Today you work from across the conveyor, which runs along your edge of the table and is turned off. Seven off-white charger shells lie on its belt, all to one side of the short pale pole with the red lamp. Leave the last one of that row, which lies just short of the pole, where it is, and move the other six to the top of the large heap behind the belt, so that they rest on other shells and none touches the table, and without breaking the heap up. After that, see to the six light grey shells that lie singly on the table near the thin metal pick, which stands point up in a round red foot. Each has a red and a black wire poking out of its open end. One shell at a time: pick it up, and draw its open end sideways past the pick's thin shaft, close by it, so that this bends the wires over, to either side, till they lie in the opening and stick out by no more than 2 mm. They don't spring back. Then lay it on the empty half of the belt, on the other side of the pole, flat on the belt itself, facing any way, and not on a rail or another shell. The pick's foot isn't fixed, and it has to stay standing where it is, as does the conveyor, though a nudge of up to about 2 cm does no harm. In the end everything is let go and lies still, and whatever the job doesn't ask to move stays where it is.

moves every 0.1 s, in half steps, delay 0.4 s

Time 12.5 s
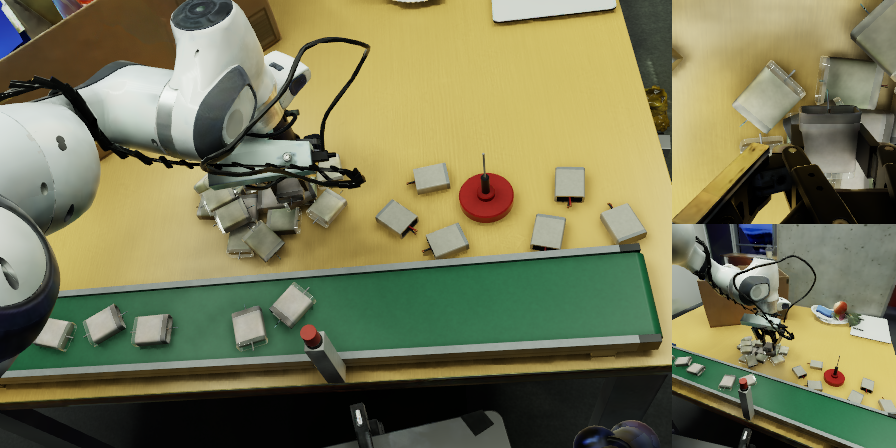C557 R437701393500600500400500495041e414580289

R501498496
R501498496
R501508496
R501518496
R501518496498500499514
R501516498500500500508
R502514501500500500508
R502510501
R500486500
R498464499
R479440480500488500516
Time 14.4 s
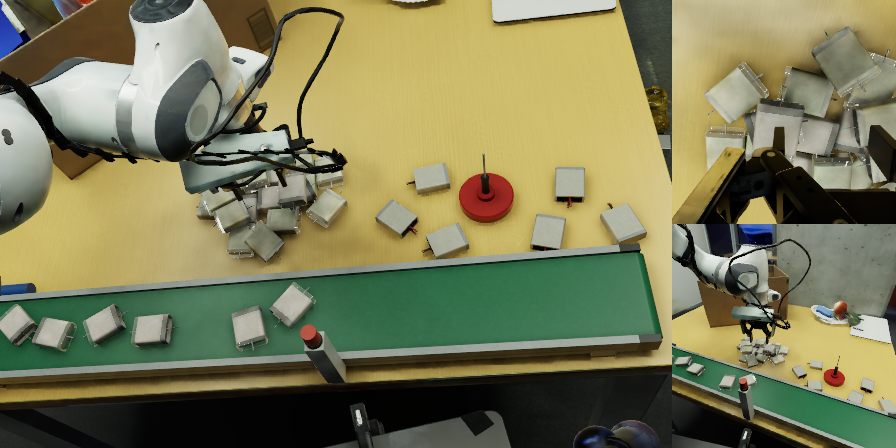C557 R424692383499600499406499467064e409568281

R395480354504374501500
R405482368504390501500
R416486380504406501500
R442496408504432501500
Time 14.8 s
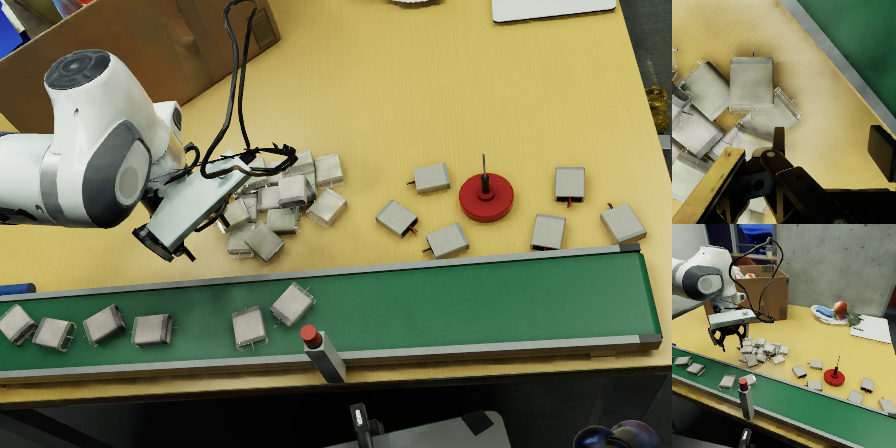C557 R404693363500600498443499418064e404556270

R464506433504450501500
R490504463504468499500
R506500483504480499500
R512494496504488499500
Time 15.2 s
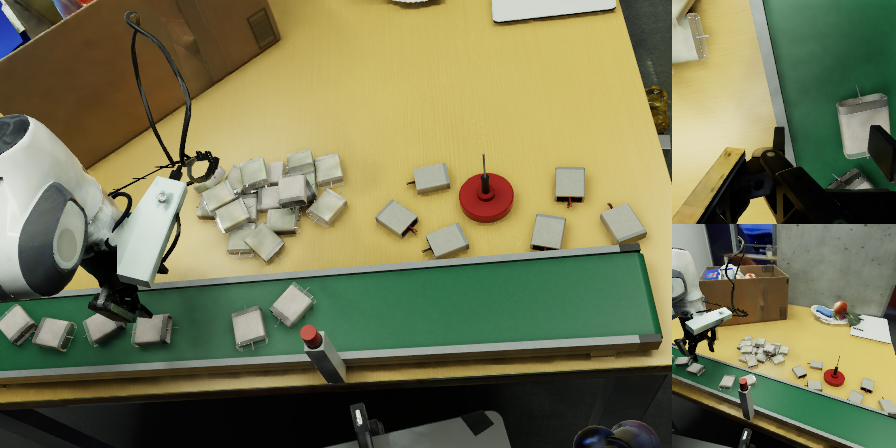C557 R388693345500600498488498401064e403549262

R511490499506490500500
R511490499506492500500
R511490499504492499500
R508490496502494501500
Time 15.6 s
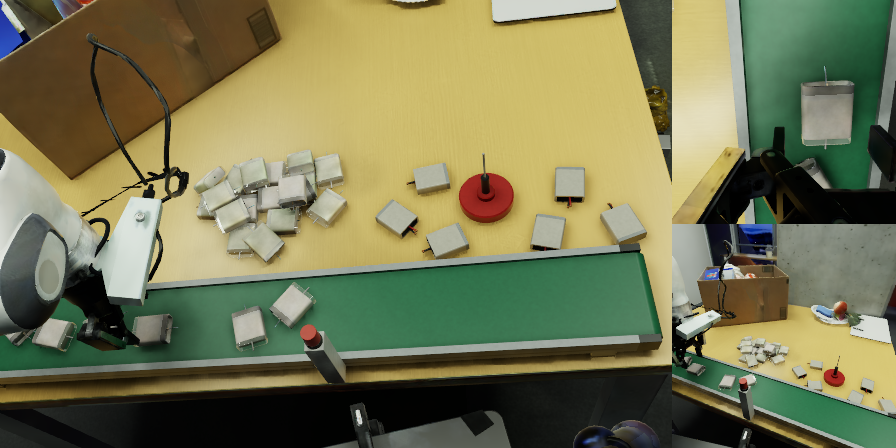C557 R386695340500600497498497400064e402548260

R505492498
R503494499
hold
hold
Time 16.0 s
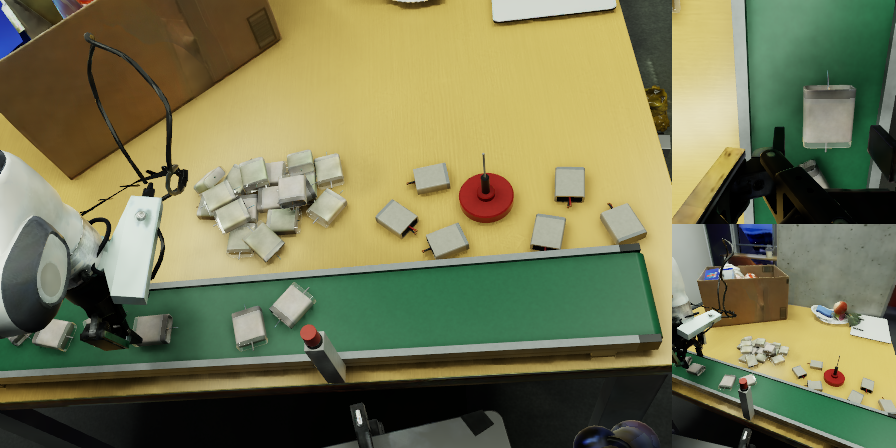C557 R386694341500600499500499400064e403547260

R501504503
R501504503
R501504504
R501504504
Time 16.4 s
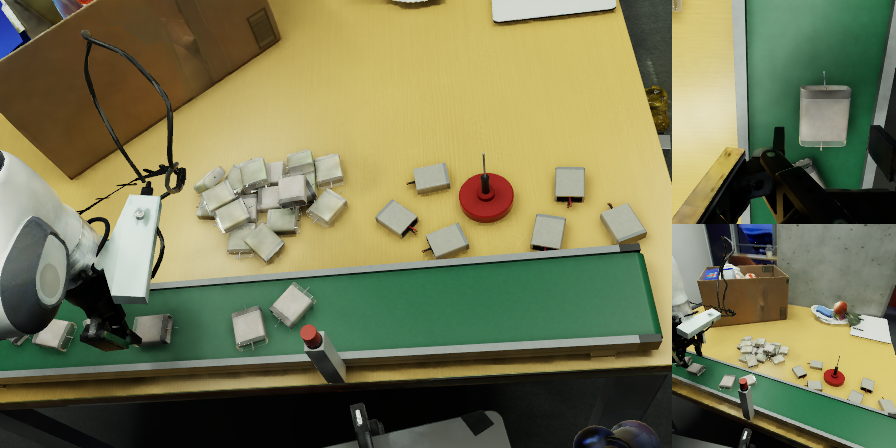C557 R387693340500600499502499400064e404546259

R501504504
R501504504
R499504502
R499504502
R499504502
R498524499501502498500
R499544496501504498500
R499554496
R498560495
R496542499
R494524504
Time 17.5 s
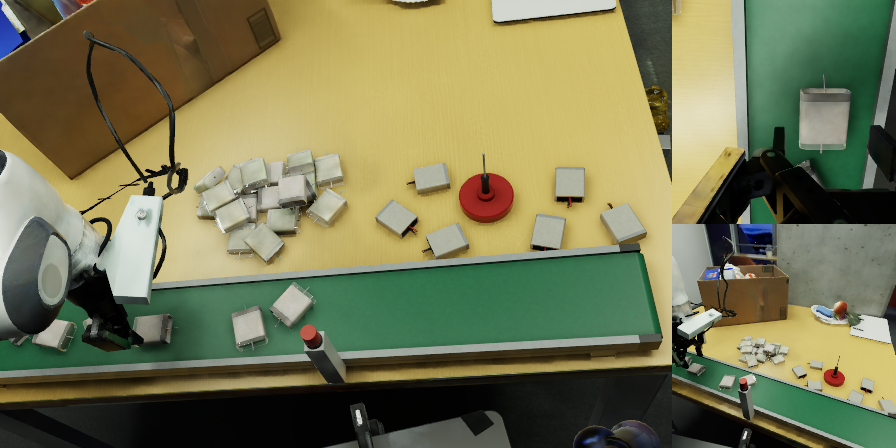C557 R387694340500600499502499400064e403547260

R491510508
R490502509
R489500507501504504500
R492502506
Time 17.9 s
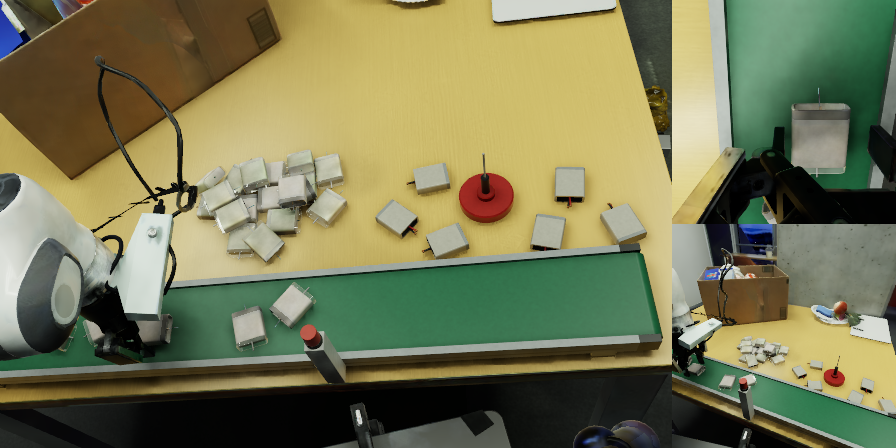C557 R389702338502600499501499400064e401550262

R495502502
hold
hold
hold
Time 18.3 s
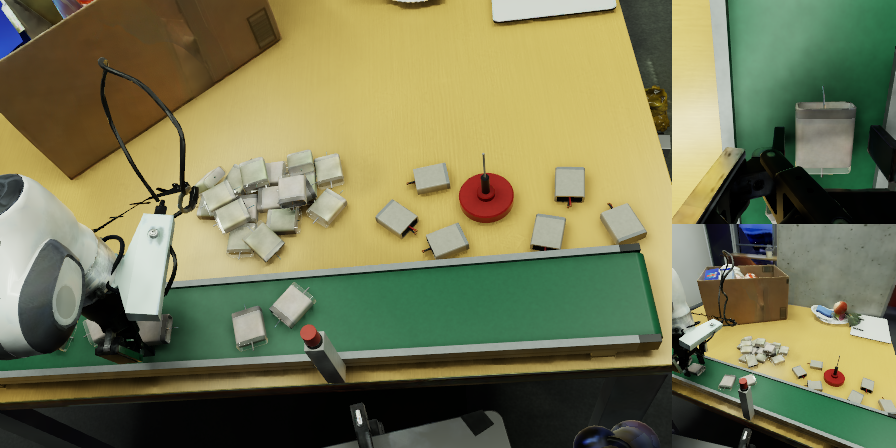C557 R388701339501600499500500400064e401551263

hold
hold
hold
R500500500500500500460
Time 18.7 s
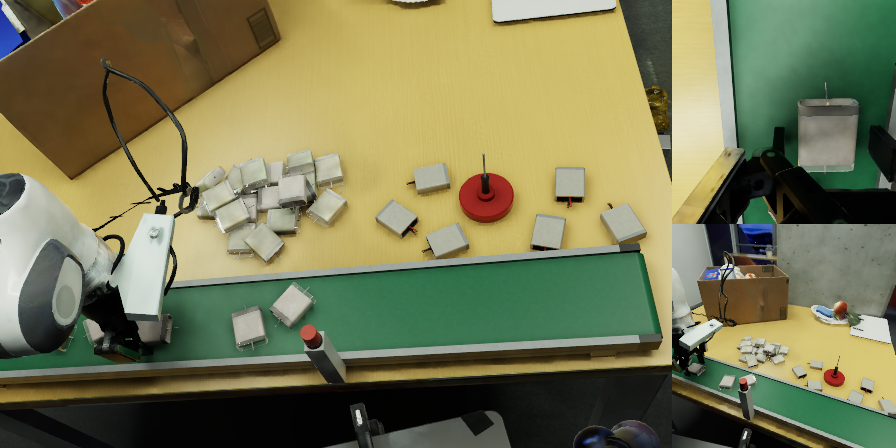C557 R387702339500600499499499400064e401551263

R501500498500500500460
R501500498500500500460
R501500498500500500460
R501500498500500500460
R501500498500500500460
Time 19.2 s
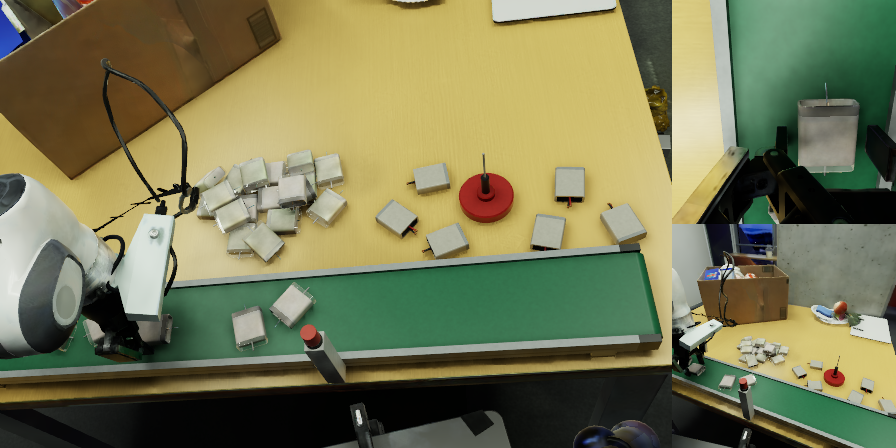C557 R387702339500600499499499400056e401551263

R501500498500500500460
R501500498500500500460
hold
hold
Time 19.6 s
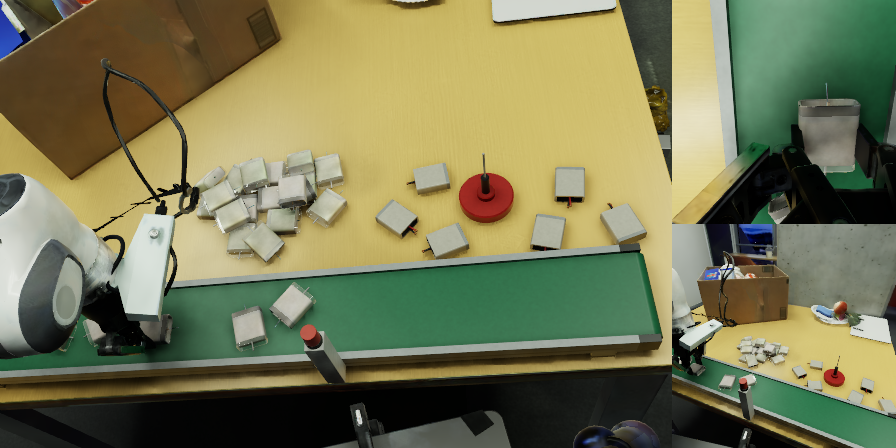C557 R387702339500600499499499400041e401551263

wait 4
R502476501
R503452503
R517430529500506500490
R532414553500512500490
R554424590498526499490
R569444621496540499490
R578468643496550499490
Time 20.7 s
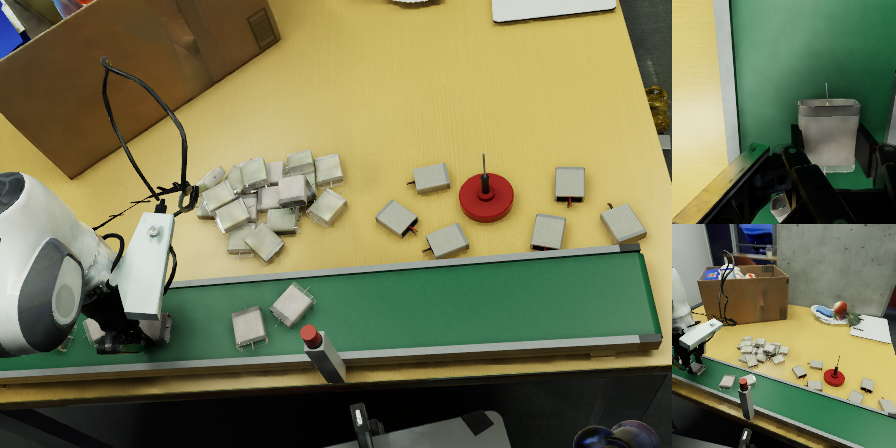C557 R387700341500600501499501400041e402550263

R585488658497556497490
R584508662496556494490
R577522664496554494490
R555544637496540494490
